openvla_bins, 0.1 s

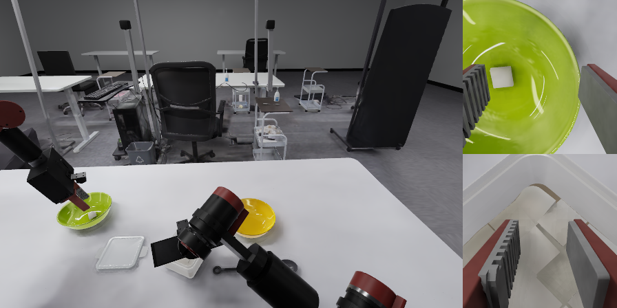R -121 237 580, -23 37 90, 93 -18 31, 26. L -433 137 646, 28 74 61, 52 42 -74, 47. Base. Camera 541, 0 -86 -50

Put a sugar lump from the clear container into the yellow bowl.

128 128 128 129 127 128 91 128 128 128 128 128 128 176 128 128 128
